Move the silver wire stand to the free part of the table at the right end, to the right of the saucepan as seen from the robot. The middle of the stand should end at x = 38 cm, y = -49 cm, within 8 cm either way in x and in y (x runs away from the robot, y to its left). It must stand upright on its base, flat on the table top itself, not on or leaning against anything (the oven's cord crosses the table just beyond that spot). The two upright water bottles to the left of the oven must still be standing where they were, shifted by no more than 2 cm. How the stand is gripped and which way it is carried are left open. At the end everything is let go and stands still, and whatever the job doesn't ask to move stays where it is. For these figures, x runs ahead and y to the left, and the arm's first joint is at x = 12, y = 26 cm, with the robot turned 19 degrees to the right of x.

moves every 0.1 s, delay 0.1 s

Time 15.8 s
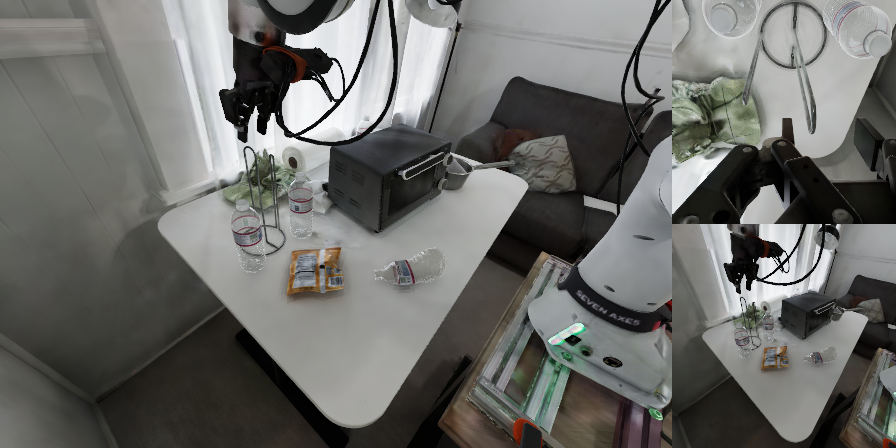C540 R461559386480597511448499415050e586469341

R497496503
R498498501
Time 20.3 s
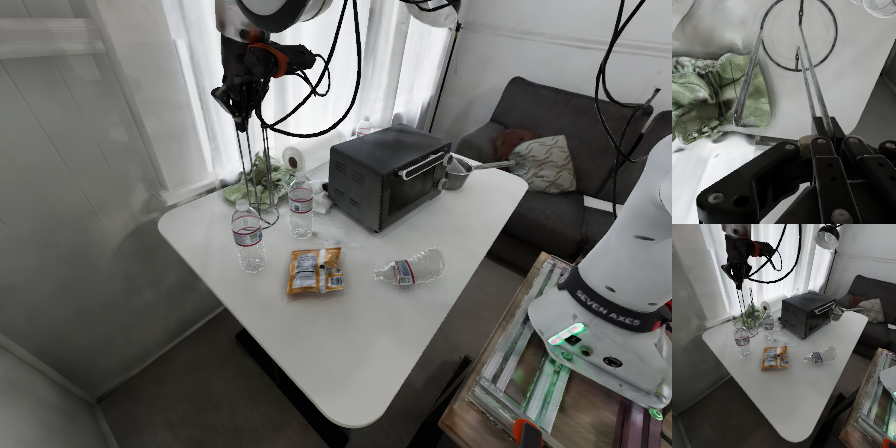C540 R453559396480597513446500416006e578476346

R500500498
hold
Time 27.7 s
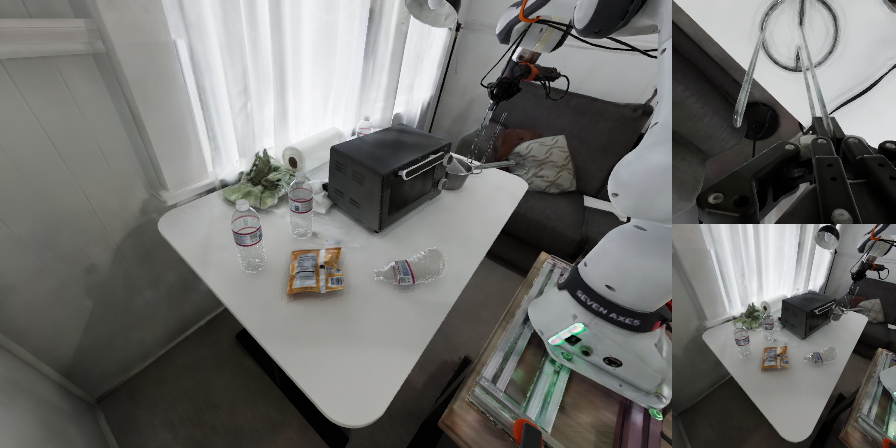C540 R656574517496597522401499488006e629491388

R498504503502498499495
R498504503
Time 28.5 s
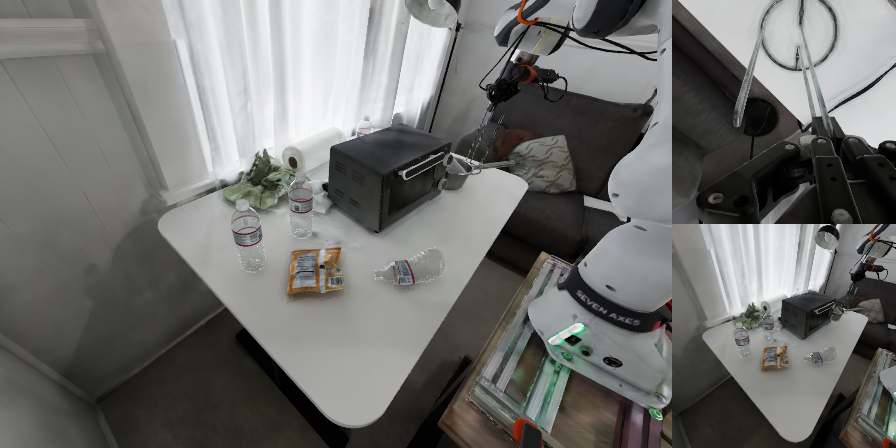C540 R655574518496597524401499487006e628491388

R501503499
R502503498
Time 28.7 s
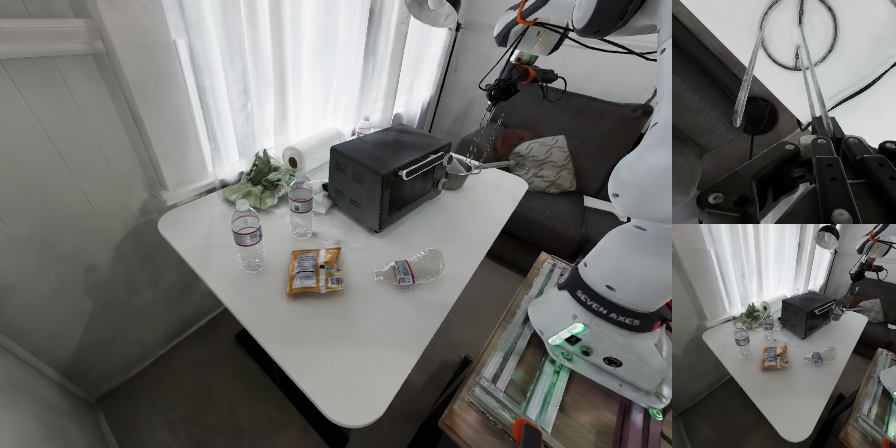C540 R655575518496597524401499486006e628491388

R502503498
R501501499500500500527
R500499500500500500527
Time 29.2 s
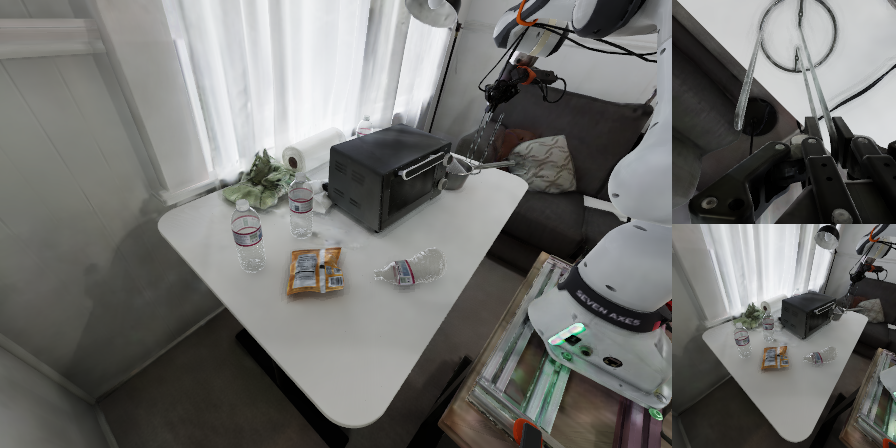C540 R655575518496597524401499486020e628491388

R502457492500500500540
R502442488500500500540
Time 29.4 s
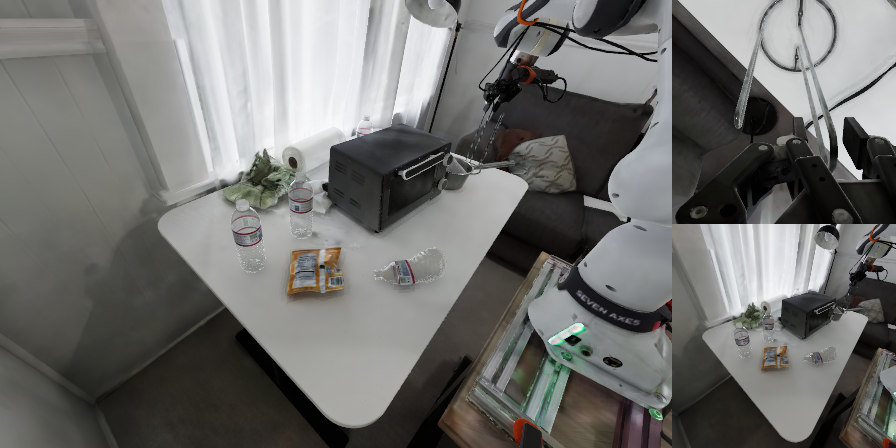C540 R655574518496597524401499486038e628490387

R503437483499500500540
R503438481498500499536
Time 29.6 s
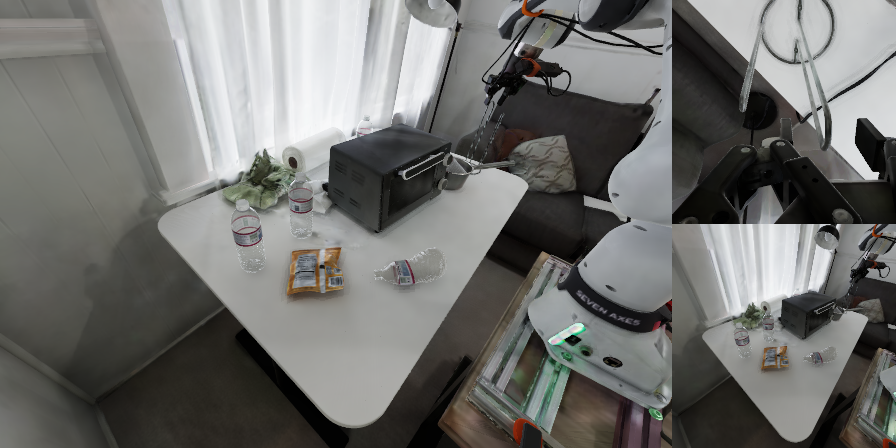C540 R655567518495596526401499486056e628488385

R503456483498500499527
R503474487497500498518
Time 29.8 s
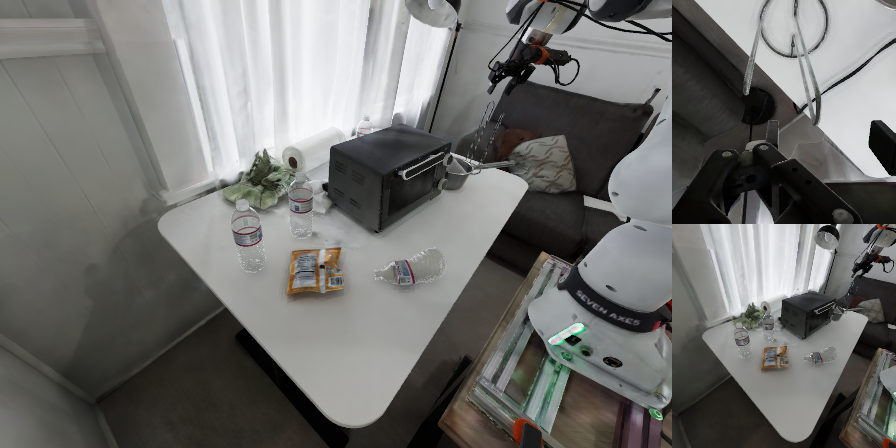C540 R655558516494596527401498486074e628485383

R503489490497500498510
R503496491497501498500
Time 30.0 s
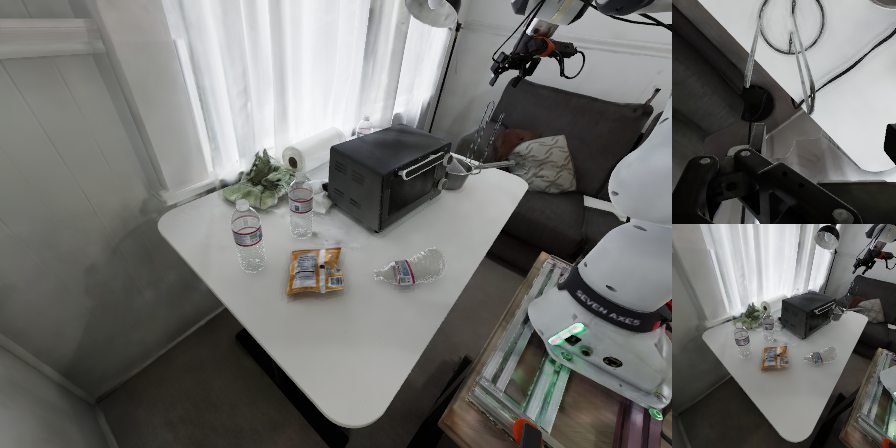C540 R655555515494596527401498486087e628483381

R503497492497501498500
R504495493497501498500
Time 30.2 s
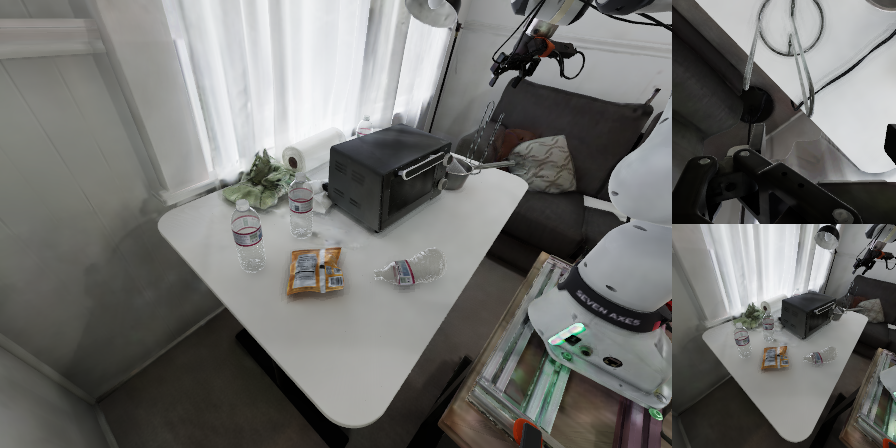C540 R655555515494596526401498486087e628483381

R503493494498501498500
R502493496
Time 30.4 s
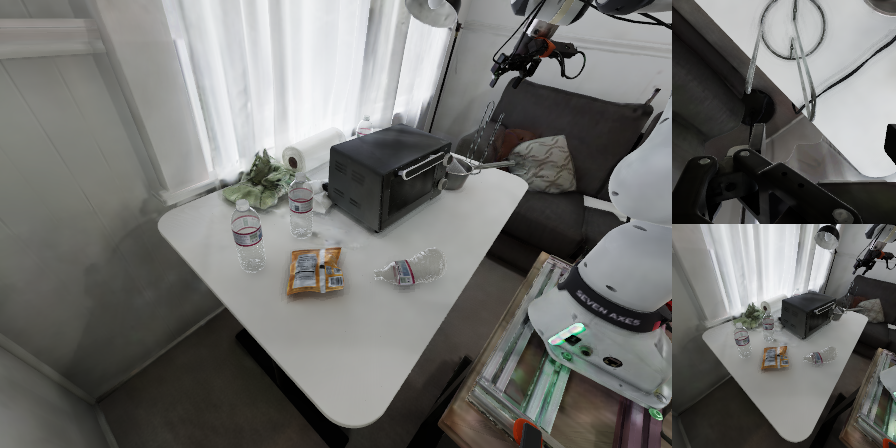C540 R655555514495597525401499485087e628483381

R500494498
R500497499
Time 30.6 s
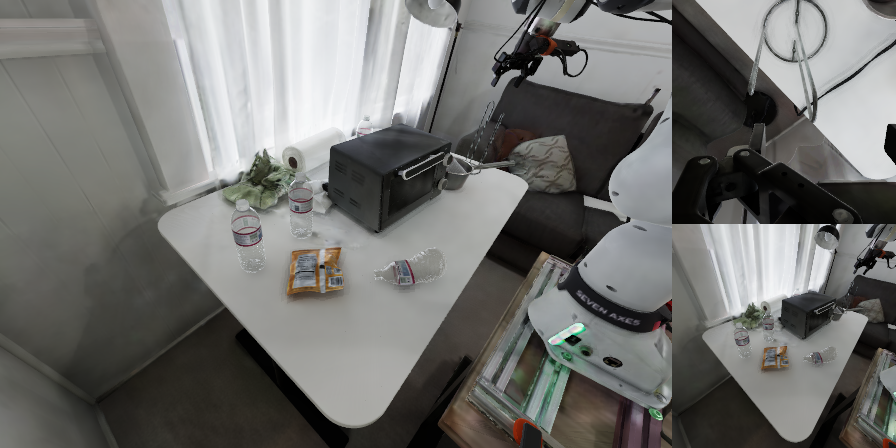C540 R656554513496597525401499486087e628482381

hold
hold
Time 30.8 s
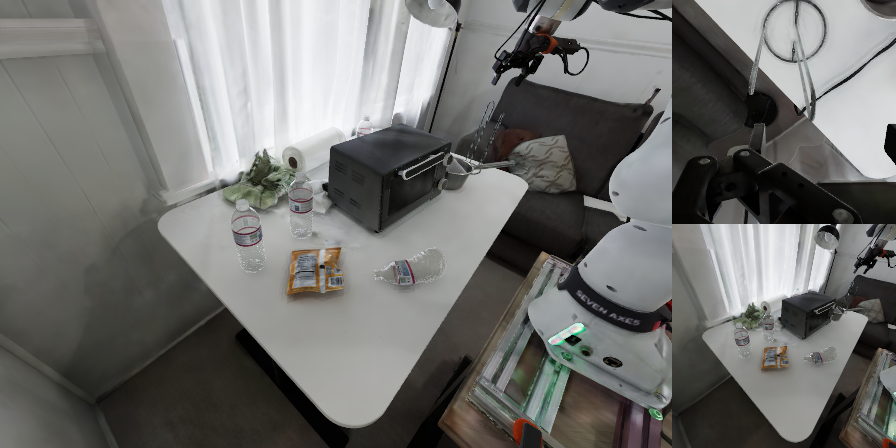C540 R655553513496597524401499486087e628482380

hold
hold
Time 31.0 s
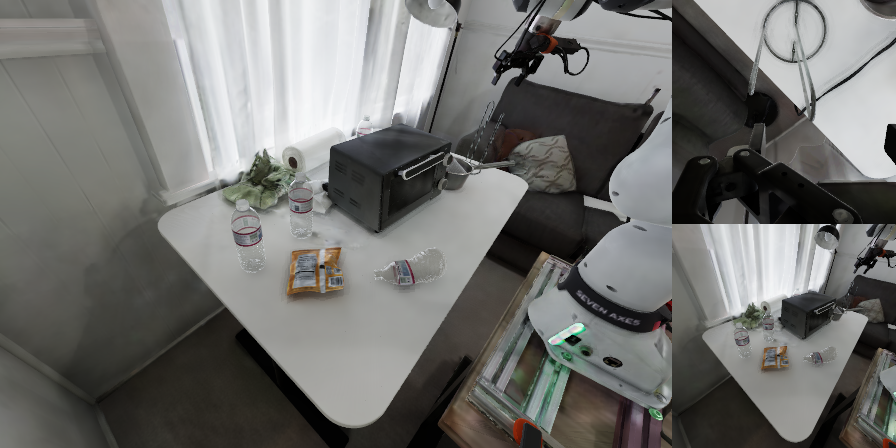C540 R655553513496597524401499487087e628482380

hold
hold
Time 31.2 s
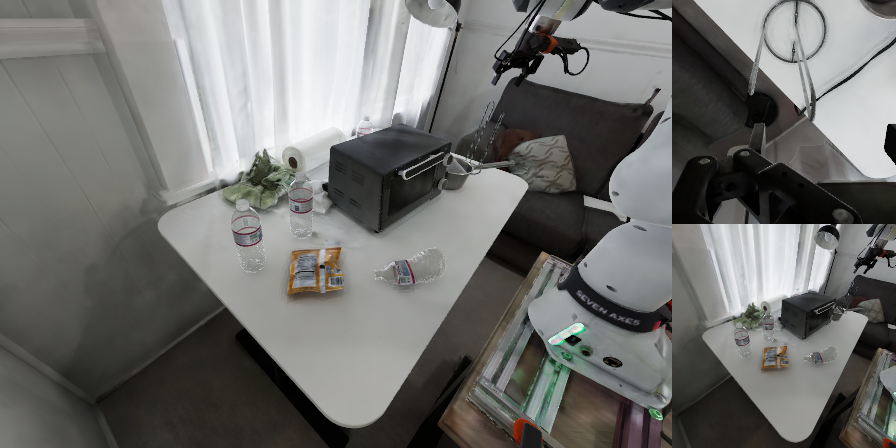C540 R655553513496597524401499487087e628482380

hold
hold
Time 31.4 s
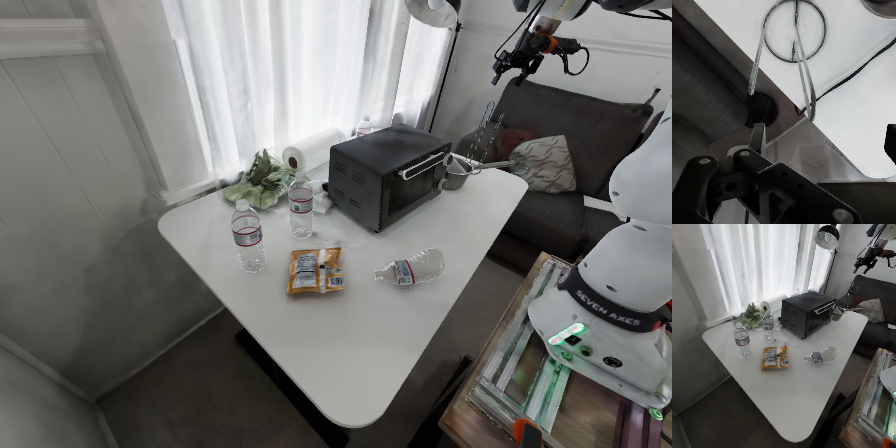C540 R655553513496597524401499487087e628482380

hold
hold
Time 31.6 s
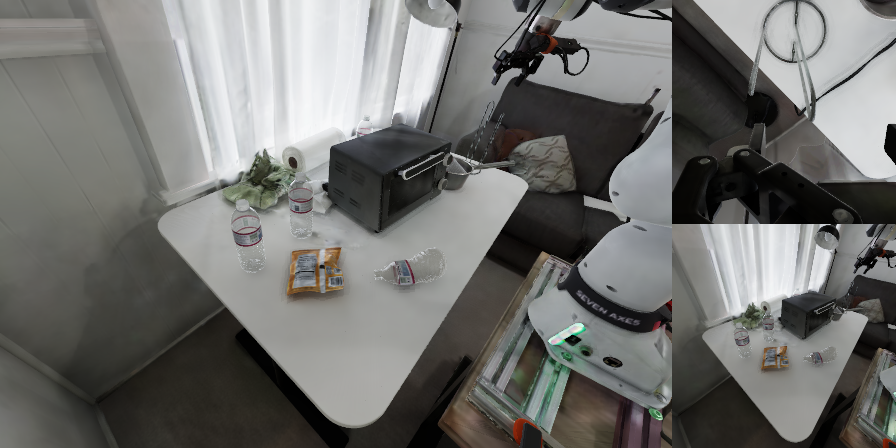C540 R655553513496597524401499487087e628482380

hold
hold
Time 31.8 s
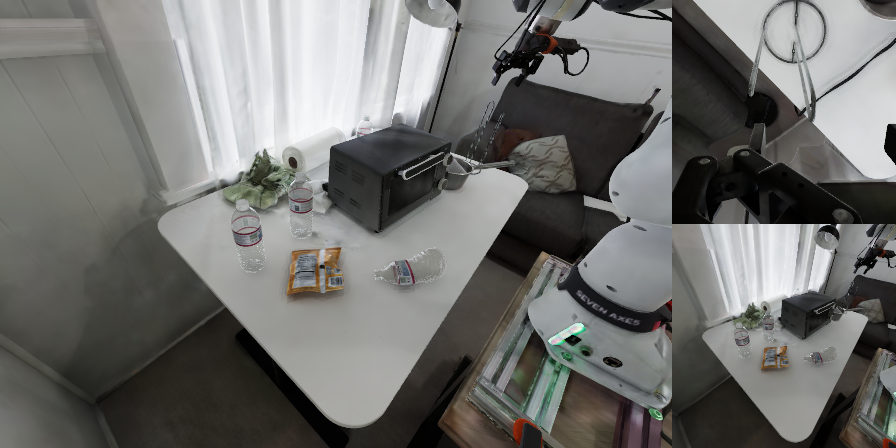C540 R655554513496597524401499487087e628482380

hold
hold
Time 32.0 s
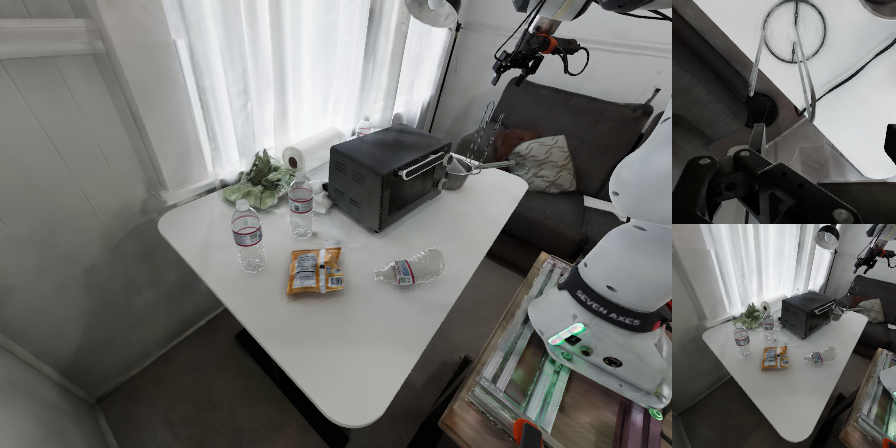C540 R655554513496597524401499487087e628482380

hold
hold
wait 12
done
